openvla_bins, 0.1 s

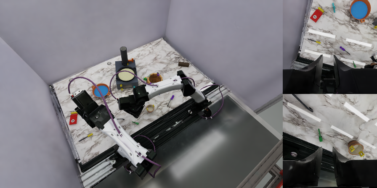R -34 130 923, -24 39 89, 42 -78 46, 28. L -258 107 735, -52 0 85, 66 -64 40, 28. Camera 940, 0 -53 -85

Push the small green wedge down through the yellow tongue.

127 130 128 128 127 127 87 128 128 128 128 128 128 88
